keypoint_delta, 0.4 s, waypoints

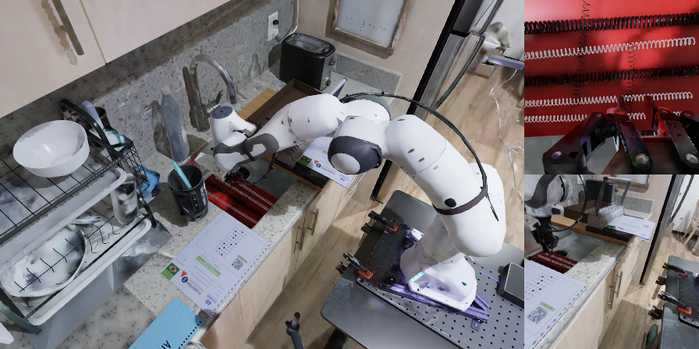R -126 1000 803, 0 100 -1, -77 1 64, 28. Camera 1074, 0 77 64, 100 0 0

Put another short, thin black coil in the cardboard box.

R500553500496500503503500497
